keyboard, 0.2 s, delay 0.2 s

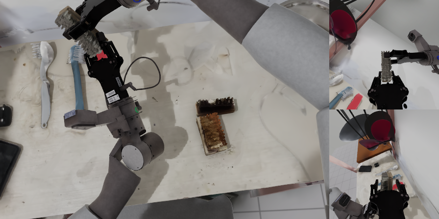R -199 575 377, -78 62 -3, 18 27 95, 65. L -170 624 357, -36 -36 86, 78 -63 7, 36. Camera 850, -3 95 31, 100 3 0

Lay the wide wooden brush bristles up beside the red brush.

R> d10 r7 L> x36
